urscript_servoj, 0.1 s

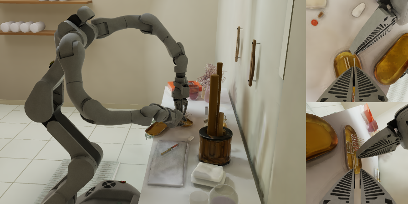R joints -36 -29 -35 -88 -39 23 32, 539 87 42, 41 78 -47, 53 22 82, 14. L joints -51 33 125 -90 -73 52 -24, 523 146 49, 4 -10 -99, -93 -37 0, 2. Camera 552 -1767 836, -10 93 -34, 99 10 0
servoj([-0.6298, -0.5138, -0.6123, -1.5387, -0.6893, 0.4086, 0.5516]) # right
rq_move(225) # right
servoj([-0.8919, 0.5807, 2.1795, -1.5720, -1.2678, 0.9063, -0.4246]) # left
rq_move(251) # left

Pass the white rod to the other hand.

servoj([-0.6334, -0.5073, -0.6159, -1.5452, -0.6957, 0.3991, 0.5530]) # right
rq_move(224) # right
rq_move(255) # left
